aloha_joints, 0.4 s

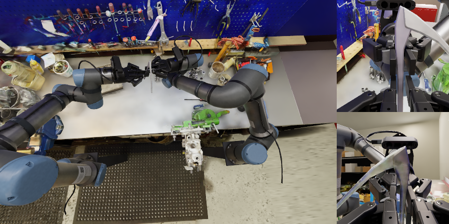R joints -48 -138 -76 60 152 23, 462 31 386, -28 94 21, 96 28 -1, 17. L joints -104 -98 -117 -3 33 30, 458 44 358, 22 -91 -34, -97 -25 4, 14. Camera 68 -29 995, 26 -4 -96, -8 -100 2
[-1.809, -1.715, -2.046, -0.047, 0.580, 0.528, 0.16, -0.840, -2.413, -1.318, 1.051, 2.654, 0.402, 0.20]

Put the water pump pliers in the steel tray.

[-1.809, -1.715, -2.046, -0.040, 0.581, 0.530, 0.00, -0.840, -2.414, -1.318, 1.052, 2.654, 0.402, 0.41]
